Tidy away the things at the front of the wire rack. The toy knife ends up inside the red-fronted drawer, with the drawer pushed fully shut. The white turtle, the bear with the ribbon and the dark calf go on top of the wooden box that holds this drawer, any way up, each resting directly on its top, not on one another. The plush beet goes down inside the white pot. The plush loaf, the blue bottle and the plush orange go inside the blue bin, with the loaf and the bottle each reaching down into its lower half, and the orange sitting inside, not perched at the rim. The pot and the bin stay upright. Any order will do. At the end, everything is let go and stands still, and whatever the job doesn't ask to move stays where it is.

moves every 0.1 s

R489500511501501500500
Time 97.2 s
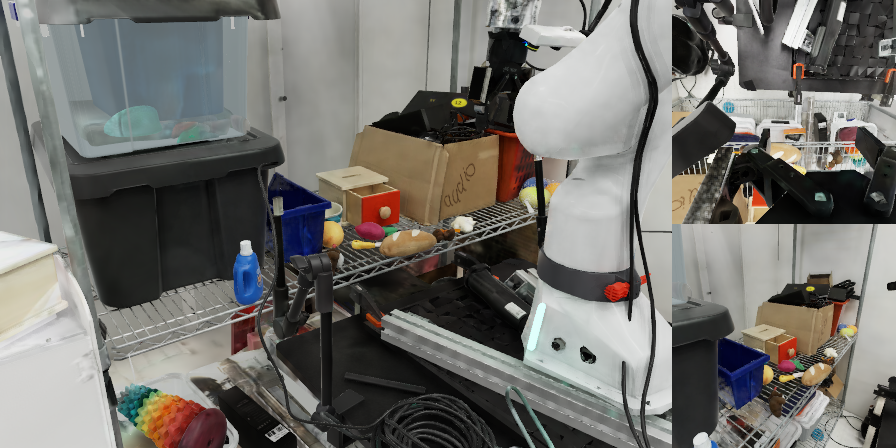C521 R571558514493600495421492439088e598454406

R479499521503501501500
R470498530504502501500
R464497537504503501500
R461497541504504501500
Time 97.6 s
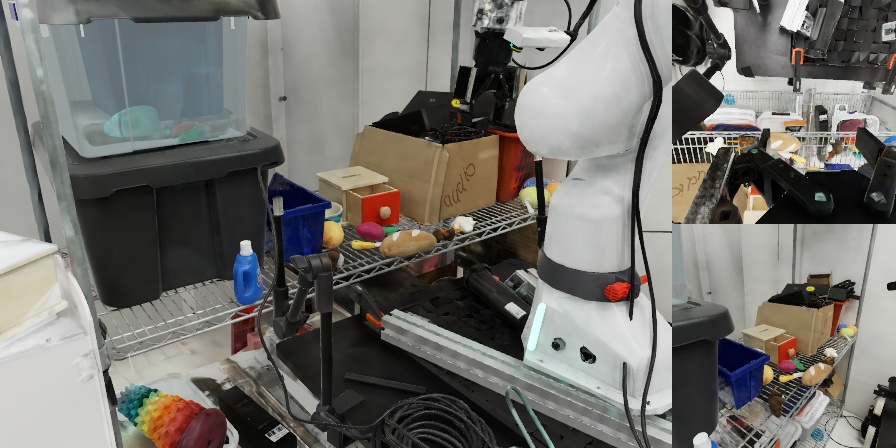C521 R564557520492600499421493439088e596452411

R462498542504504502500
R462498543504504502500
R463498544505504502500
R464497543505504501500
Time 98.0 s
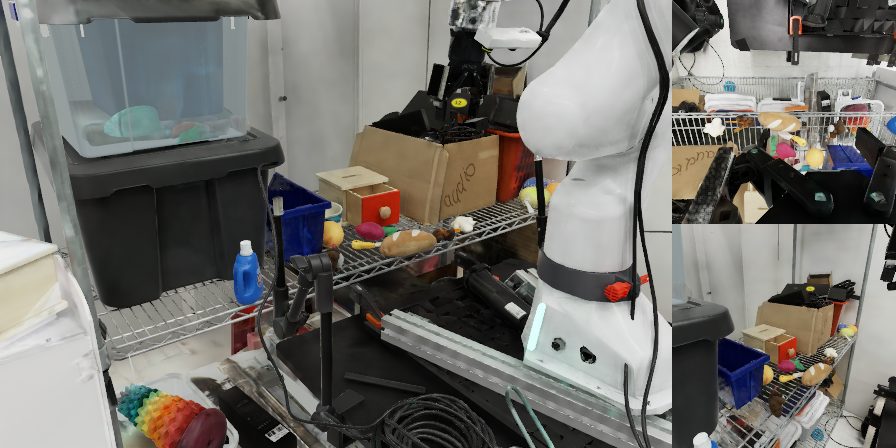C521 R554557530491600504419495441088e592450420

R462497543505504501500
R461497543504504502500
R462497542504504502500
R462498543504504502500
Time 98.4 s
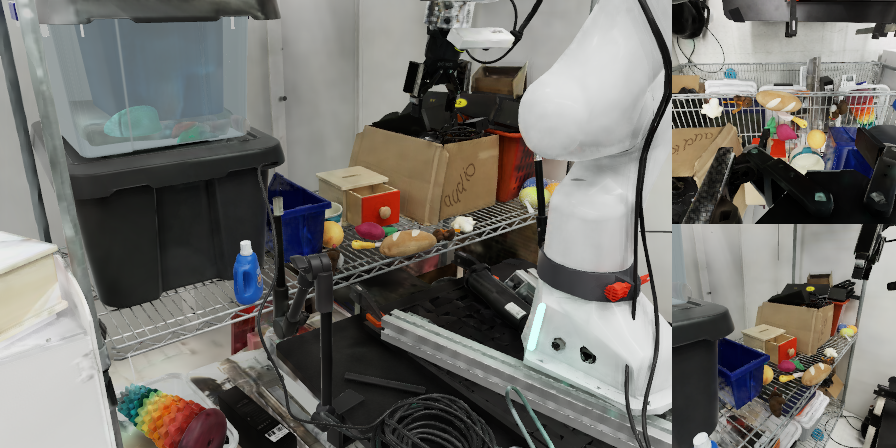C521 R544557540490599508418497443088e586450428

R461498544505504502500
R461498543505504502500
R460498543505504502500
R461497542505504502500
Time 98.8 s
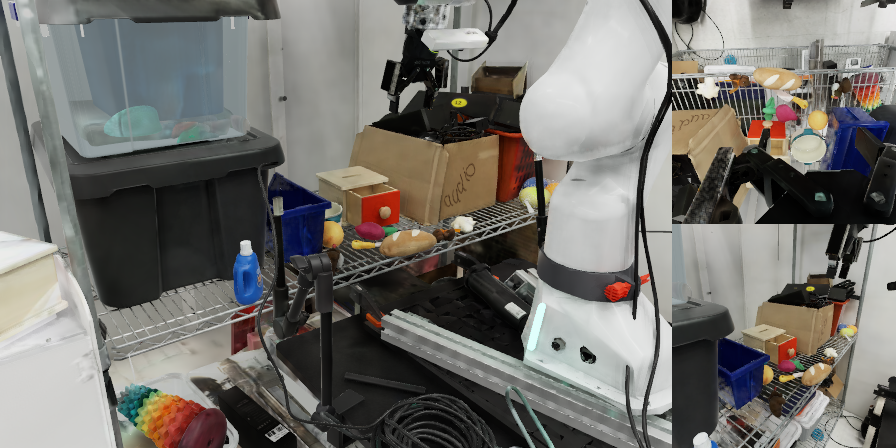C521 R534556550489599513417499445088e580450437

R463497541504504502500
R471497532503503502500
R475498529503503502500
R478498526503503502500
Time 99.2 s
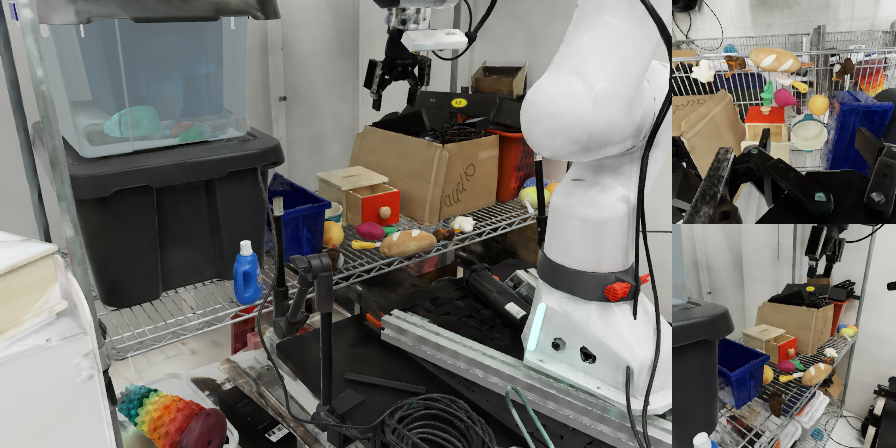C521 R526556558489598516416500446088e575451443

R479497524503502503500
R480497522503502503500
R482497519502502502500
R484497517502502502500
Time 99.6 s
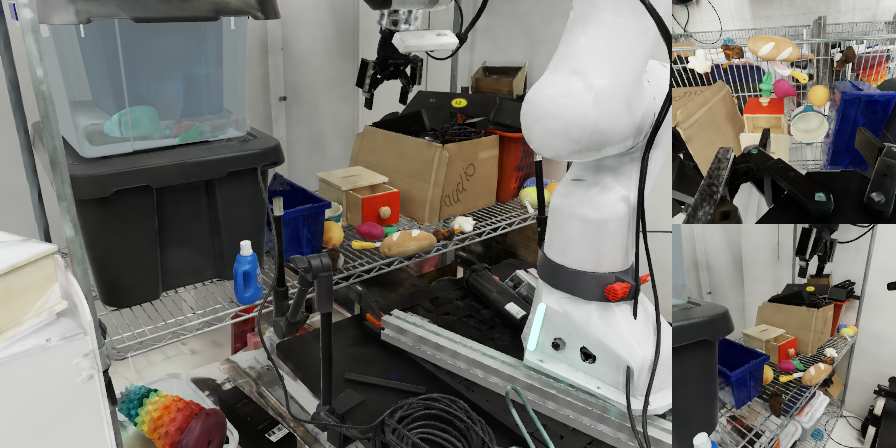C521 R523556562489598518415500447088e573452446

R484497516502502502500
R485496515502502502500
R485497515502502502500
R486497514502502502500
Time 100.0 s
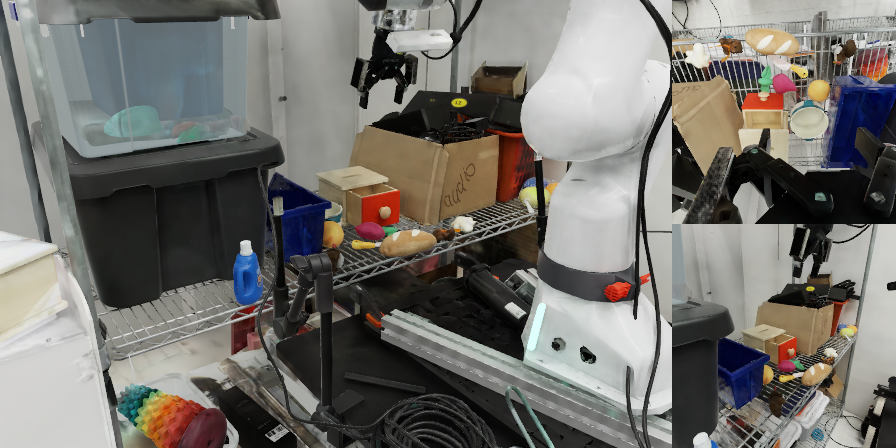C521 R520556564489598519415500447088e571453448

R489497512502502502500
R491497509
R492497508
R493497507
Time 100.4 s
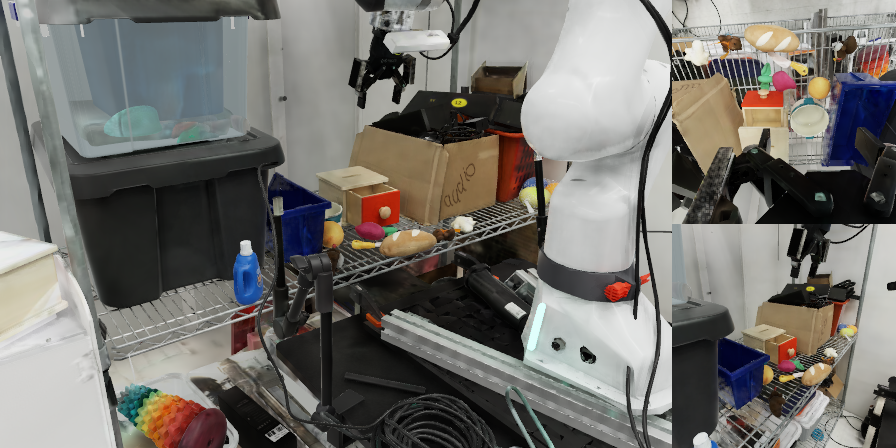C521 R519556565488597520415500448088e571453449

R493497507
R494498505
R496499504
R498500502
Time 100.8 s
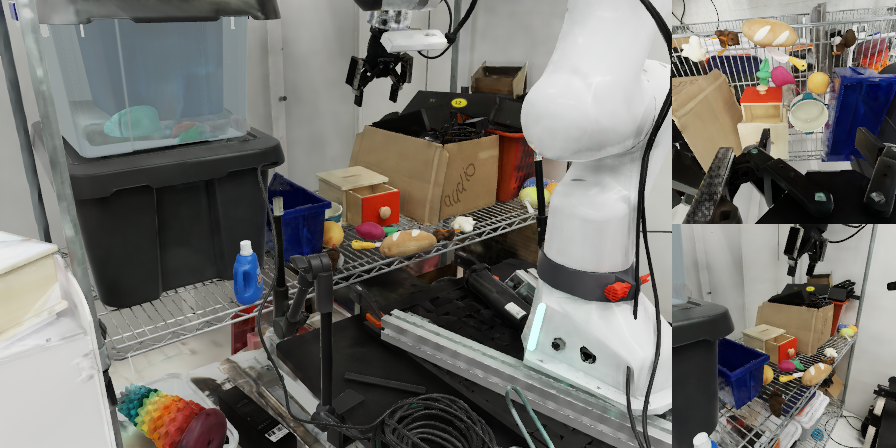C521 R518556567487597521414500449088e570454450

hold
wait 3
R502514497500495498500
R504529494501490495500
R506538493502486493500
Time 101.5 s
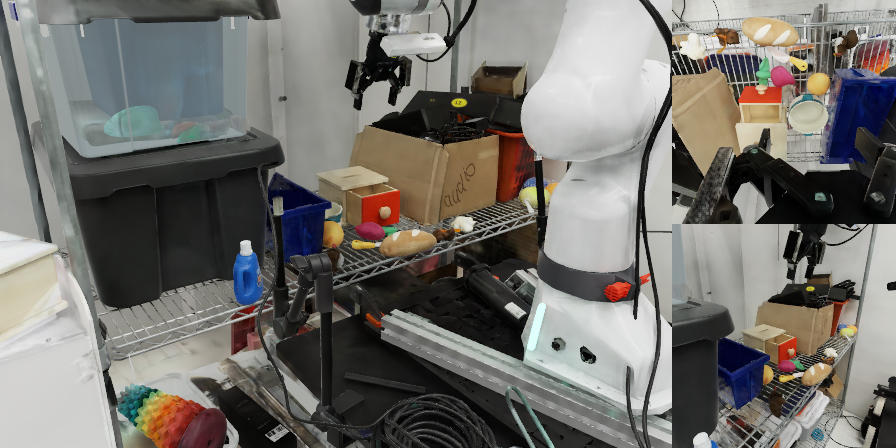C521 R517559567488597521416501446088e569454451

R508542491503482491500
R510540490503479489500
R510536490504476487500
R510533490504475486500
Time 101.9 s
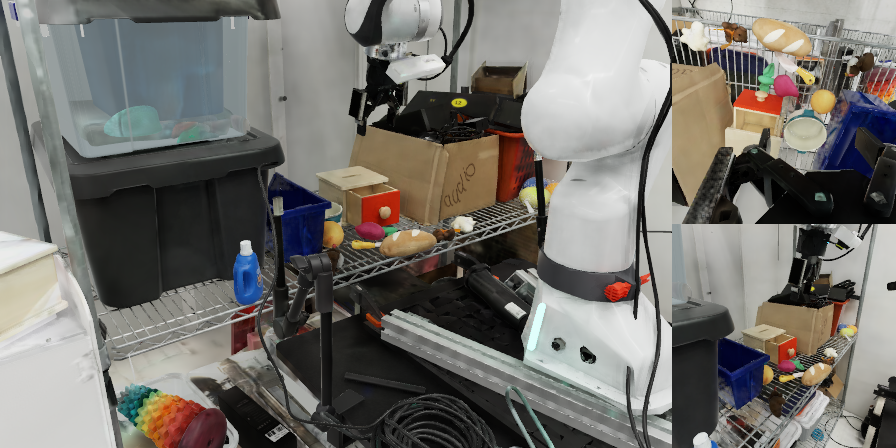C521 R518571565493598521428510432088e566456454

R510532490503474486500
R510532489503474486500
R510532490502474487500
R511533490502475486500
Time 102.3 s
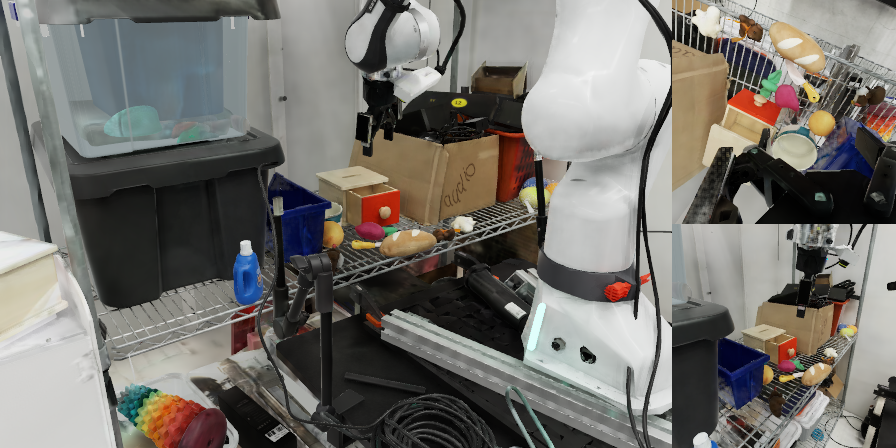C521 R520581563500597523447519417088e564458457

R511533490501475486500
R510533491501475486500
R510533491500474486500
R511532492500474486500
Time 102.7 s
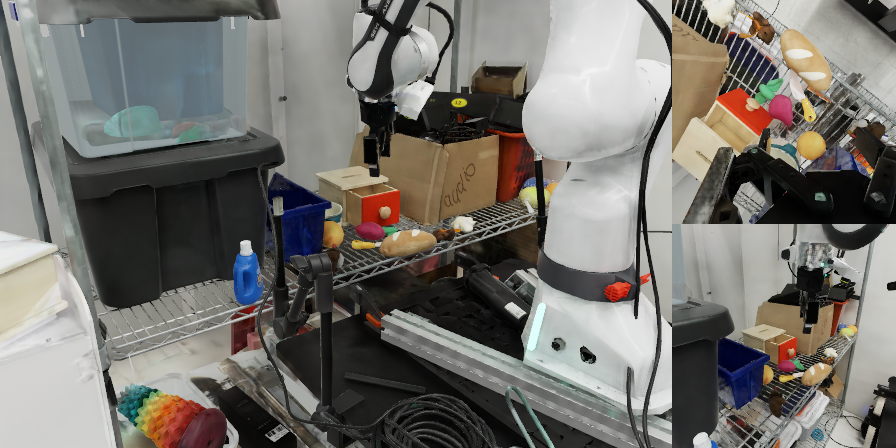C521 R522591561508597524471525408088e561460461

R511532492500474486500
R512532492499475486500
R512532492499475486500
R513531493498475485500
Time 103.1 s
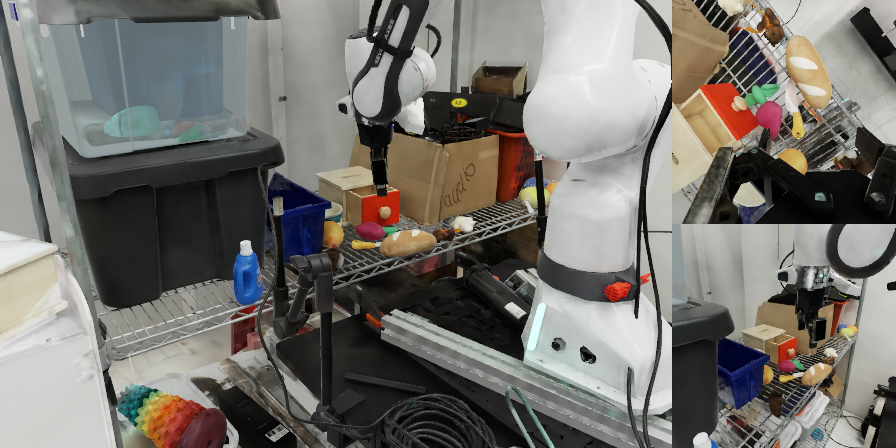C521 R523601559515596525496526403088e557464465

R513531493498475485500
R512530493498475485500
R510528495498476486500
R509525497498479488500
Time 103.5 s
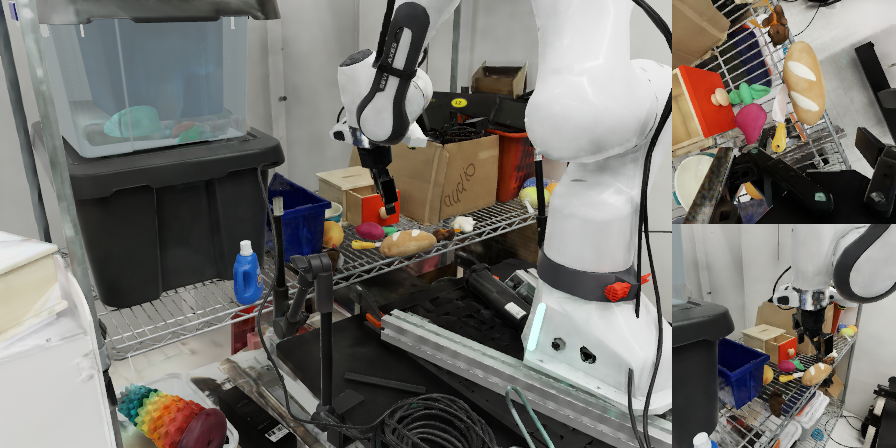C521 R525610556522594526520522405088e553467468

R507520499498482489500
R506512503499487492500
R506509504499488493500
R506507505500489494500
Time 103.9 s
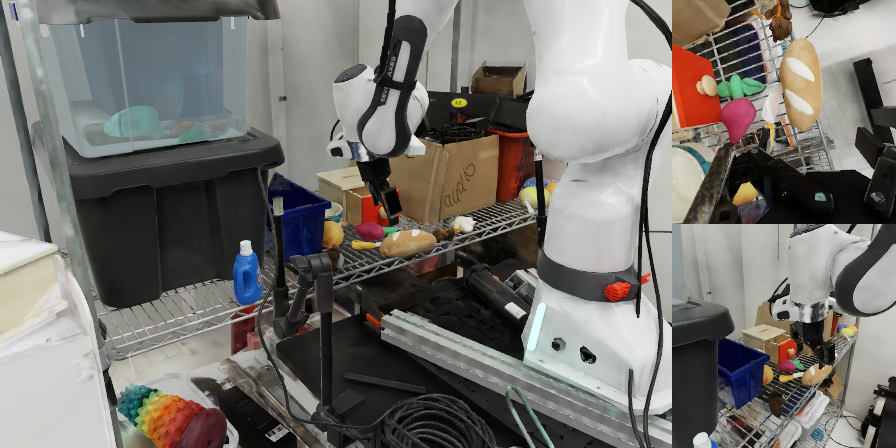C521 R526615555525593526532518407088e550470470

R507507504500490493500
R507507504500490493500
R506507503499490494500
R506507504499490494500
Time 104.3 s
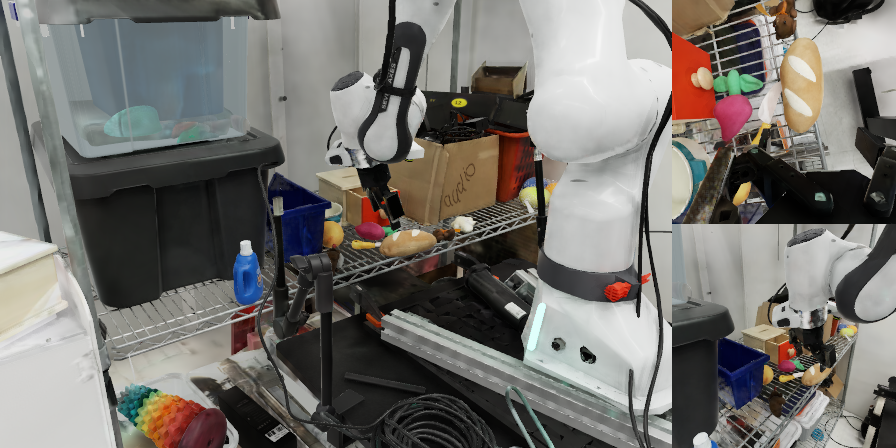C521 R526618554527592527539515409088e548472471

R507505504500491494500
R506502504500493495500
R506500504500495496500
R506498505501496497500
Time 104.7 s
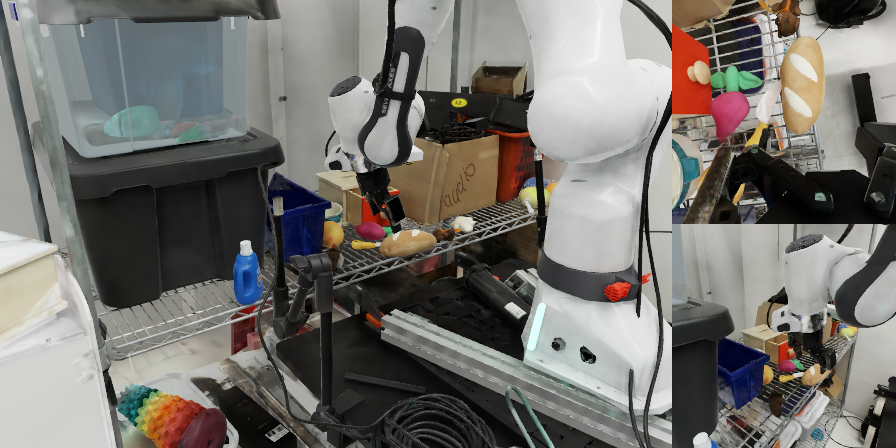C521 R526620554528592527543514411088e547473472

R506497505501497497500
R507497504501497497500
R505498503500497498500
R504498501
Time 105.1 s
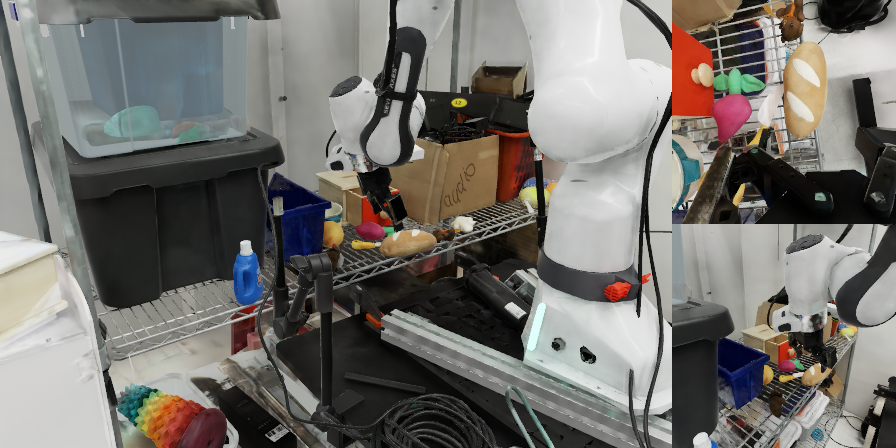C521 R527619555529591529545513412088e547473472

R502499500
hold
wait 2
R505513504
R508523507
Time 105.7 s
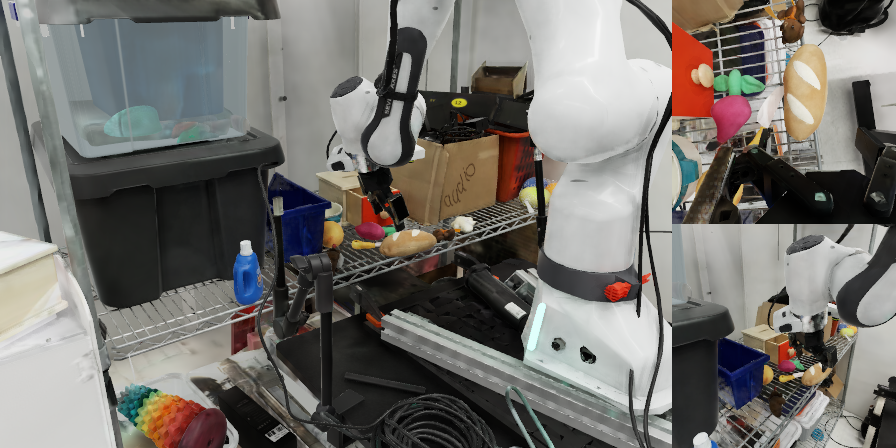C521 R528620556529591529546513412088e547473472

R509528509
R507531511
R505530512
R504526512502501502500
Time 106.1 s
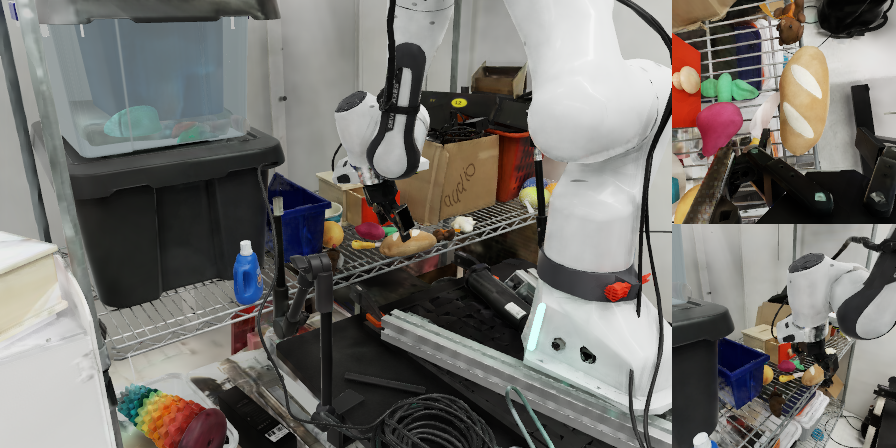C521 R532627557531591528548511413088e544478476

R502522511502501503500
R501518509502502503500
R500515507501502503500
R500513507501502503500
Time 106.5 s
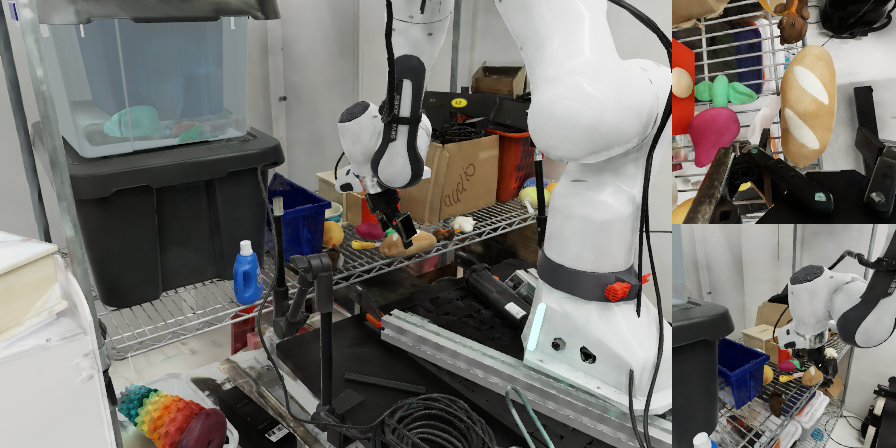C521 R533632559531591529548511413088e543482478

R500512506501502503500
R500511506501502503500
R500510505501502503500
R499510505501502503500
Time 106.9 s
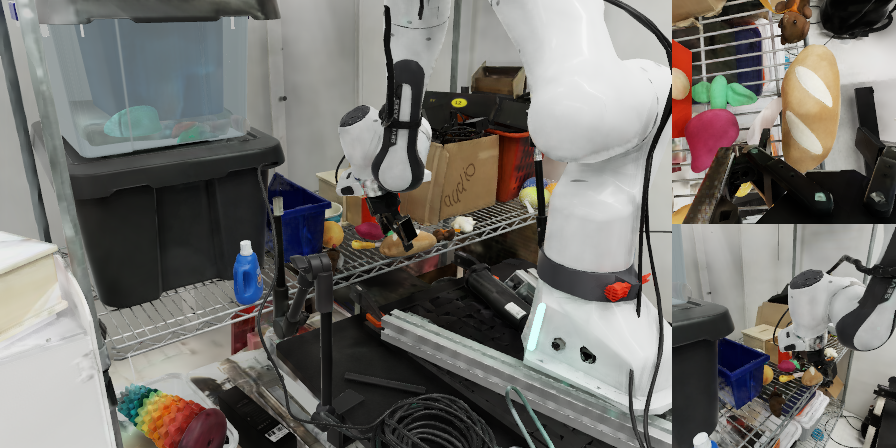C521 R533634560531591529548511413088e542483479

R499509504501502503500
R499508504501502503500
R499507503501502504500
R499505503501502504500
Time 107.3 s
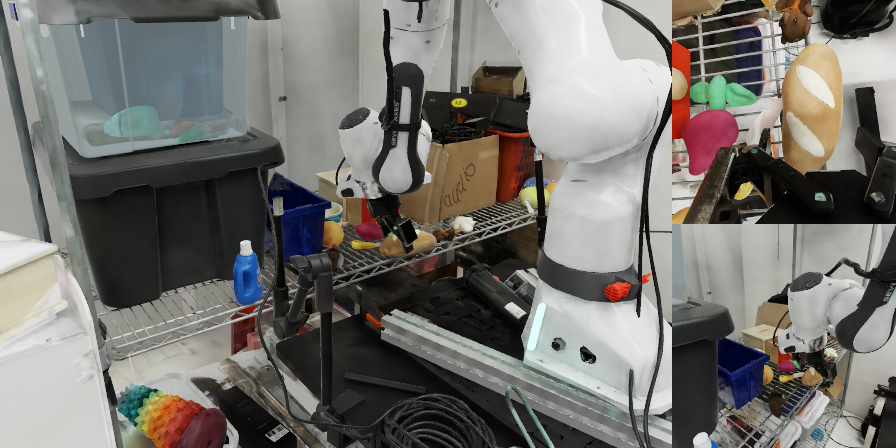C521 R534635560531591529548512413088e541484480

R499505503501502503500
R499504502501502503500
R498504502501502503500
R498504502501502503500
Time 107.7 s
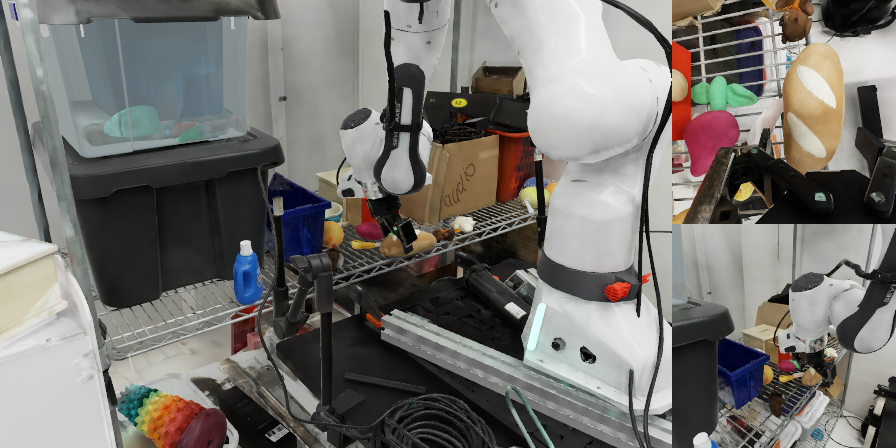C521 R533635561530591529547513413088e542485480

R499503501
R499502501
hold
R498500499
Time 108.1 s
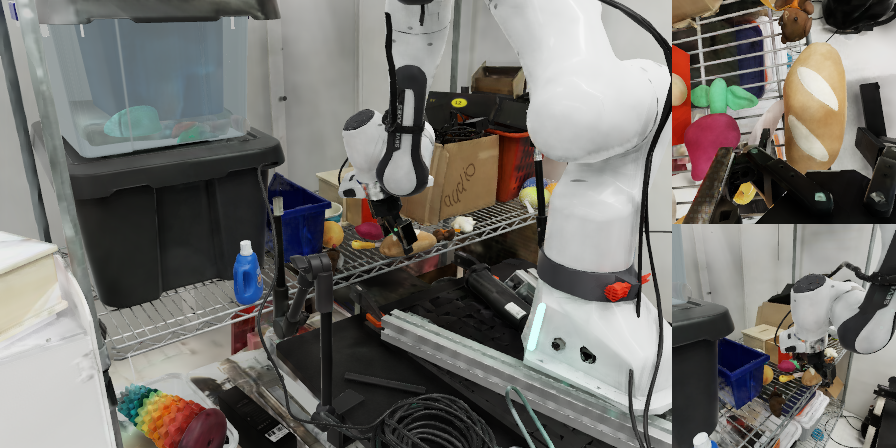C521 R534636561529591530546514412088e542485481

R498500499
R498500499
hold
hold
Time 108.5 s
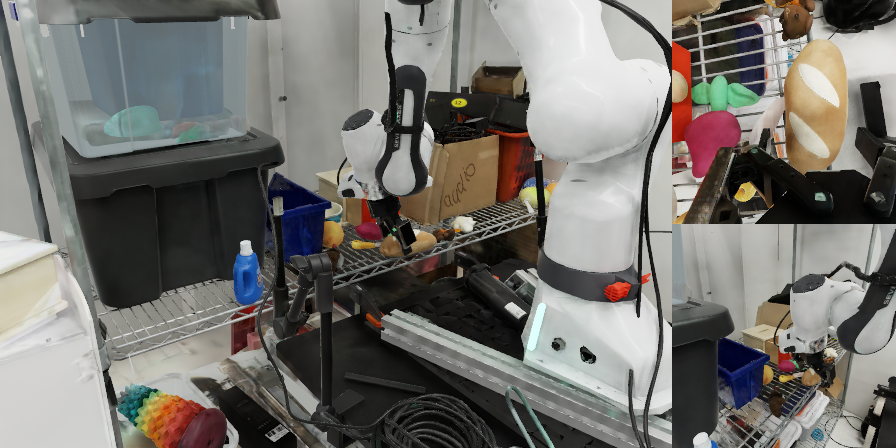C521 R533636561528591530546514412088e542485481

hold
hold
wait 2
R501499499499500500460
R501499499499500500460
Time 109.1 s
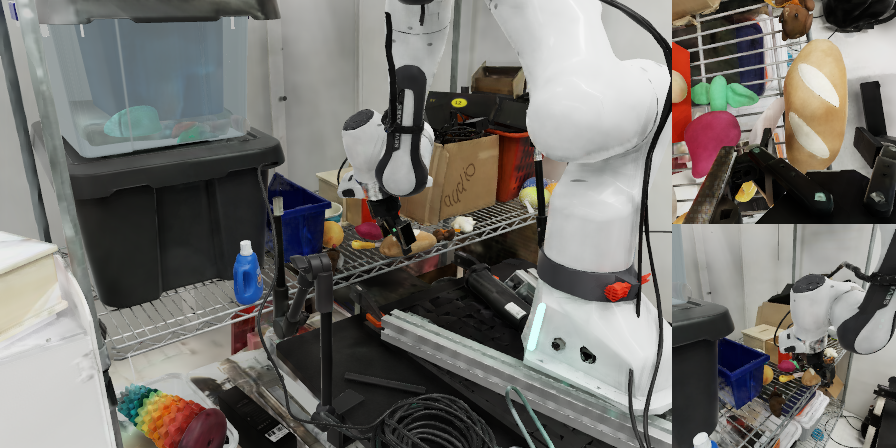C521 R533636561528591529546514412081e542485481

R501498499500499499460
R501498500500499499460
R500498500500499499460
R501498499500499499460
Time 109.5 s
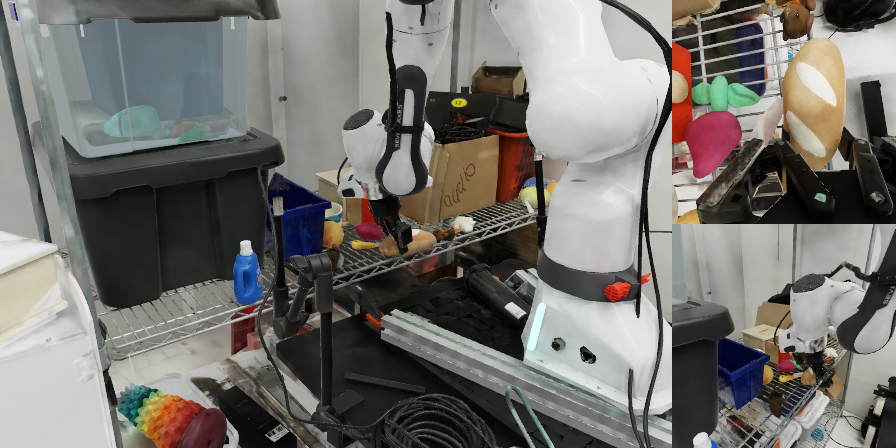C521 R533636561528591529546514412050e542485481

R501498498500499499460
R501498498499499499460
R501498498499500499460
R501498498
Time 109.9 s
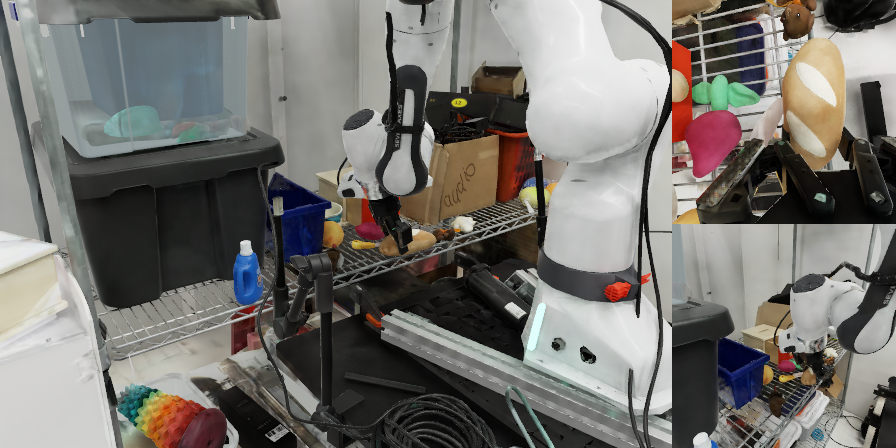C521 R533636561528591530546514412050e542485481

R501498498
R501499498
R501498498
R501498499
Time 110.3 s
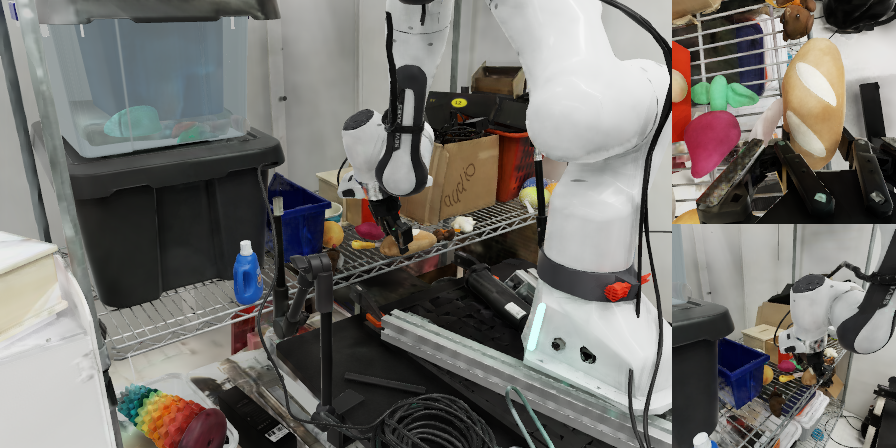C521 R533636561529591529547513413050e542485481

hold
hold
hold
hold
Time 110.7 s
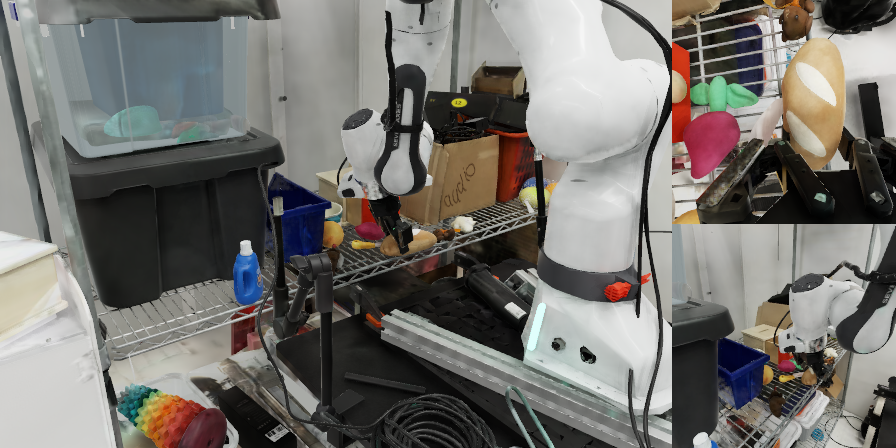C521 R533636561529591529546513412050e542485481

hold
hold
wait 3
R501487499
R501473499500500501490
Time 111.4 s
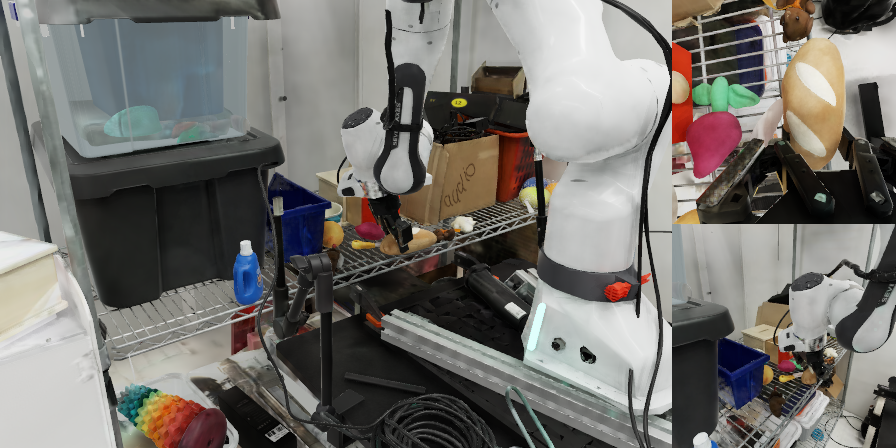C521 R533635562529591529546513412050e543484480

R491459502500502505490
R482449504500504509490
R471443507499505513490
R464442509498506515490
